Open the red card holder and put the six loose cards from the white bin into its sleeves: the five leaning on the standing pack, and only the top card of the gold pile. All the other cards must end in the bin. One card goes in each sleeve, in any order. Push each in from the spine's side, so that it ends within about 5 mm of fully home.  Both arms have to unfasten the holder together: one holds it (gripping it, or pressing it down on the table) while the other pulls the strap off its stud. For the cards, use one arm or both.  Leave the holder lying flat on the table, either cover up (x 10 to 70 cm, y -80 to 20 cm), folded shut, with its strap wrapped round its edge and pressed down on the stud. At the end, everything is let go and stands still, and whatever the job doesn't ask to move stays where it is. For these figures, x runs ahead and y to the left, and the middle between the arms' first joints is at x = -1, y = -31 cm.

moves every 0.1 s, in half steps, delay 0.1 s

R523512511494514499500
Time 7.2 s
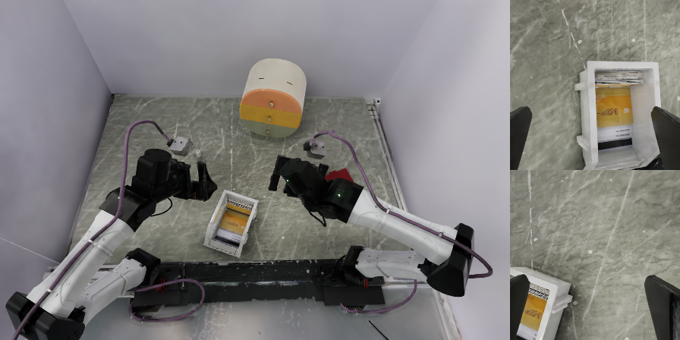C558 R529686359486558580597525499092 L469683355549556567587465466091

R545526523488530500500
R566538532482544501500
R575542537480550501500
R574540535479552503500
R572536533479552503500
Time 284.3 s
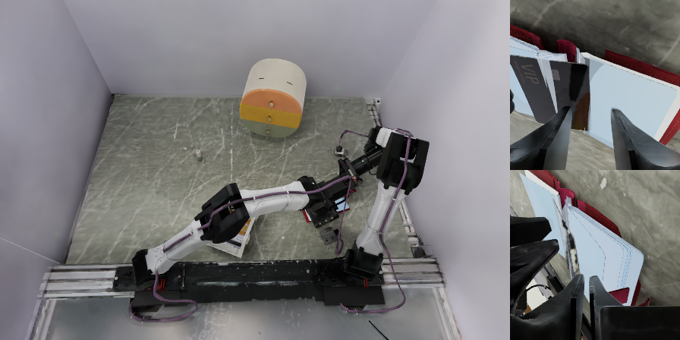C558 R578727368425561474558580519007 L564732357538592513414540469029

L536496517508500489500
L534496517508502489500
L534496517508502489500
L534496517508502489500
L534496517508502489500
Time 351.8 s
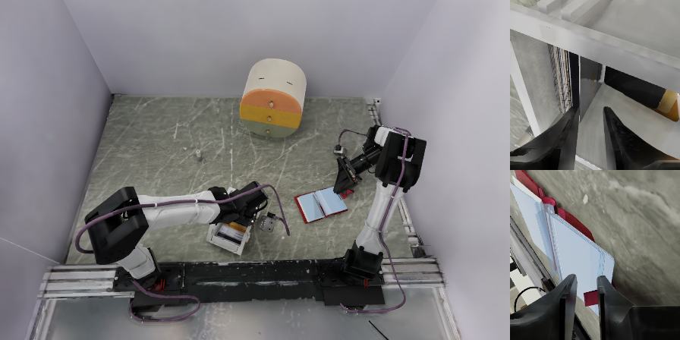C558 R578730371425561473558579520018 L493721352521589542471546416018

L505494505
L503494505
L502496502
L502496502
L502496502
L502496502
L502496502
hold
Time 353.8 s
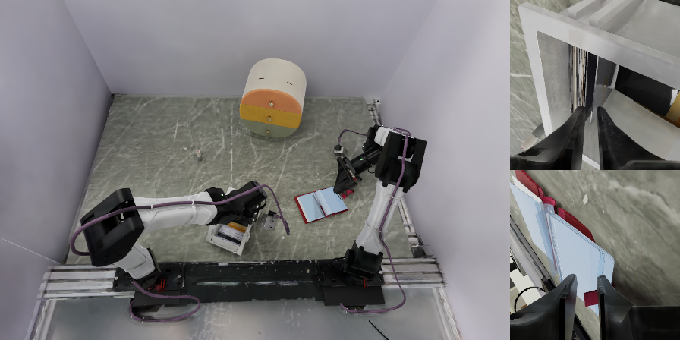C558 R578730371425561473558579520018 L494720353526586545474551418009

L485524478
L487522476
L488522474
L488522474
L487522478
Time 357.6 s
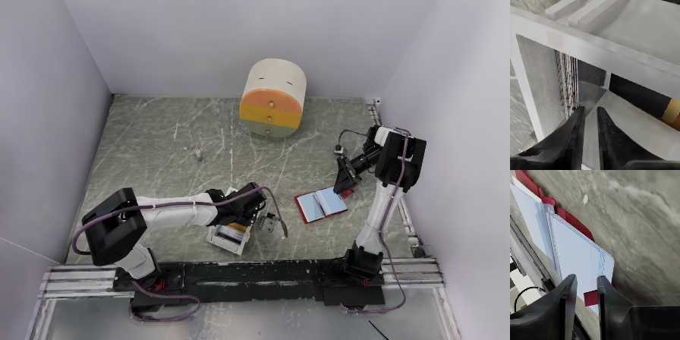C558 R578730371425561473557579520018 L494722353525586544471550418009

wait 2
L502494502
L502494502
L504492503502500498500
L506490503
L506488503
L507486505503500496500
L509486505
L509486505
L509486505
L507486505
L508488503
L506488503
L504490503
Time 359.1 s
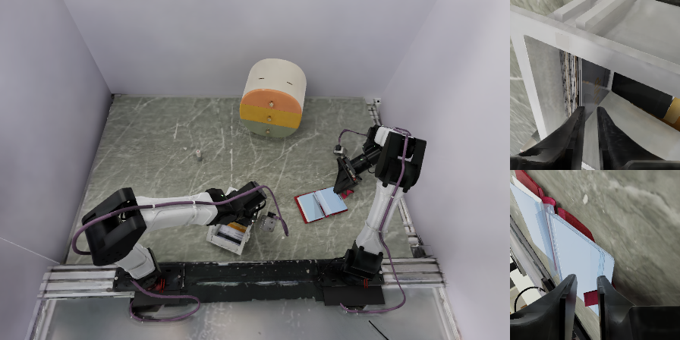C558 R578730371425561473557579520018 L495721354526586544472550418008

L500494500
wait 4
L500498500
L504498503500500498500
L504500503
L504502503
L502506502500500500500
L502508502
L502508502
L502508502
L502508502
L502508502
L502508502
L500508500
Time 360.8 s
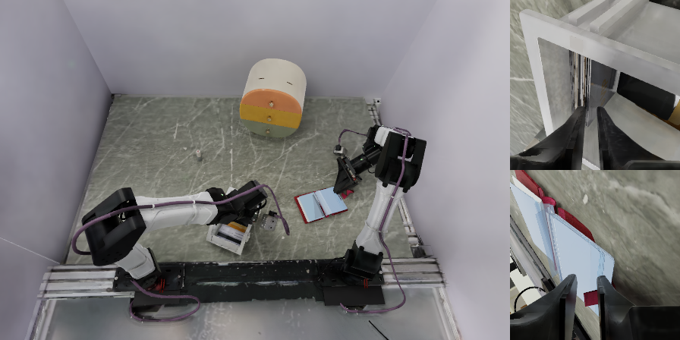C558 R578730371425561473557579520018 L495720354527585545472551419008

L498508500
L498508500
L496508497
L496506497
L496504497
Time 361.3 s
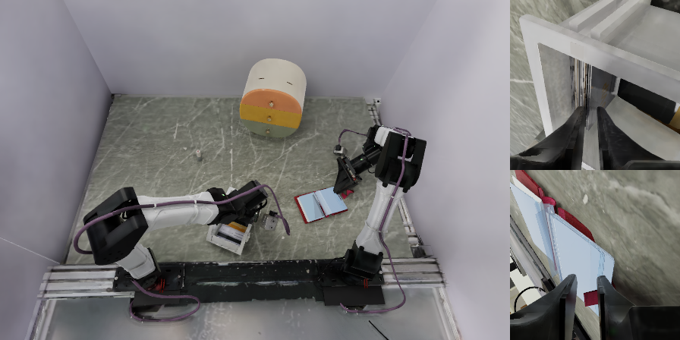C558 R578730371425561473557579520018 L496721354527585545472551419008

L496502497
L496502497
L496502497
L496502497
L496502497
L496502497
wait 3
L498500500
L498496500
L498492500
L500488500500500498500
L500490500
L500490500
L498490498
L496492497500500500500
L494492497
L493494495498500502500
L493494495
L494494497
L496494497
L496494497
L496494497
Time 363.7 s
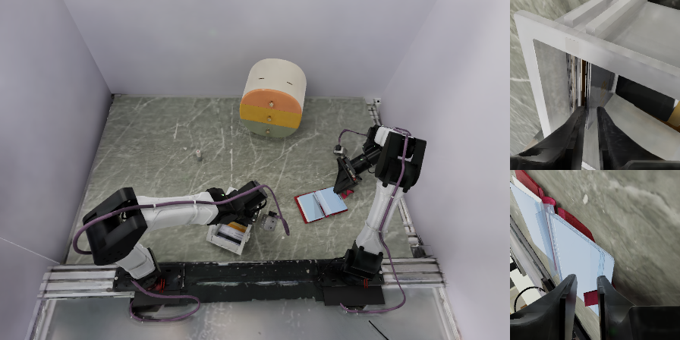C558 R578730371425561473557579520018 L495721354526586544472551418008

L500494500
L504494501
L506492503
L508492503
L508492503
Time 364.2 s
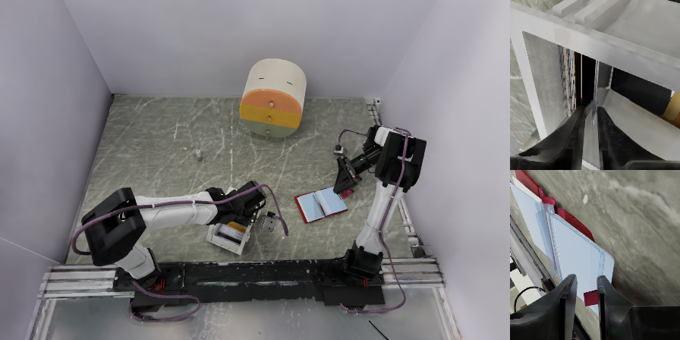C558 R578730371425561473557579520018 L494721353525587543471549418008

L508492503
L508494503
L508494503
L506496503
L504496503
L502496502500500500506
L500498502500500500506
L501498504
L501500506
L501500508
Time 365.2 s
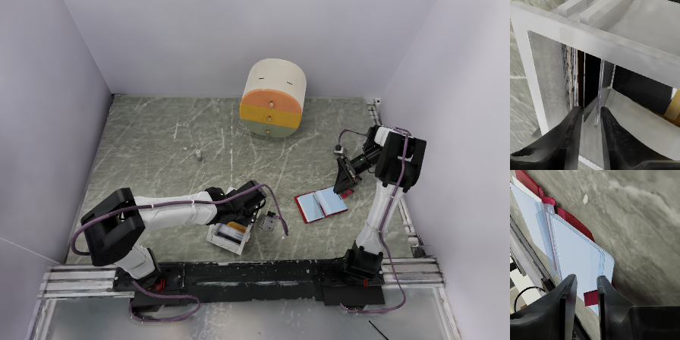C558 R578730371425561473557579520018 L494720354526586543472550418014

L503502510
L503504510
L503504510
L503508510
L503510510
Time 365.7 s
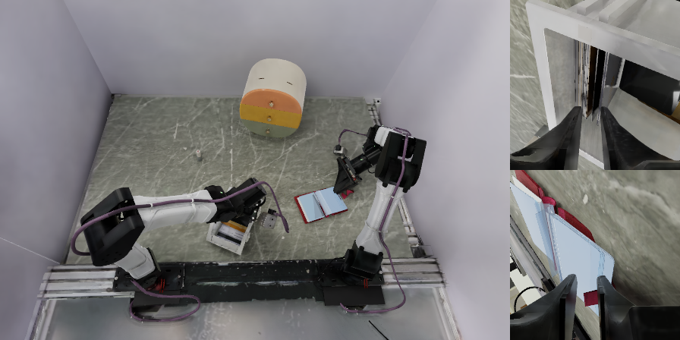C558 R578730371425561473557579520018 L495719355527586544473551418014

L501512506
L501514504
L500514500
L499514496
L497512492
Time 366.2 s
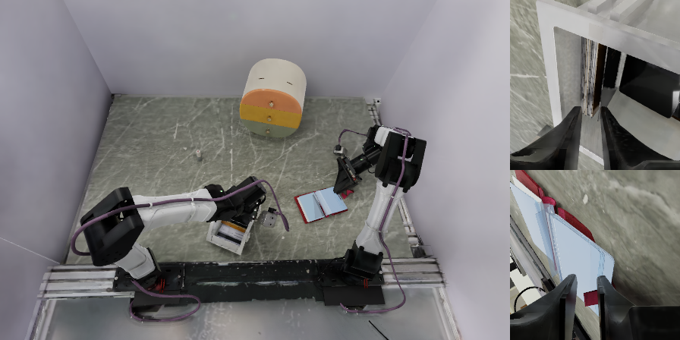C558 R578730371425561473557579520018 L495719356527586544473551418014

L496510487
L494510485
L490510482
L489510480
L487512478
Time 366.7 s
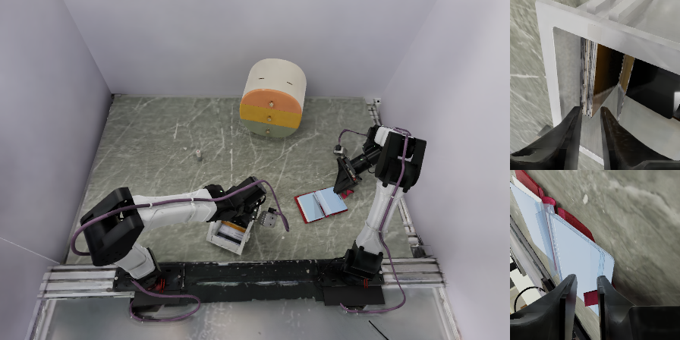C558 R578730371425561473557579520018 L495718355527585544473551418014

L485514480497498506500
L482520481497498508500
L482522483497498508500
L482524485497498508500
L480524485497498508500
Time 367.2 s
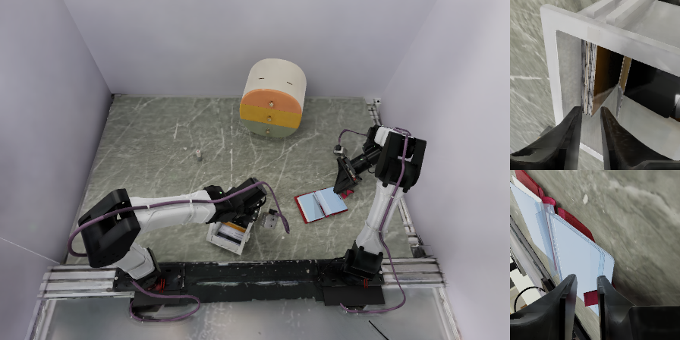C558 R578730371425561473557579520018 L496717354529585544473551419014

L482522487497496508500
L485518490497498508500
L491508495
L494506499
L494506499
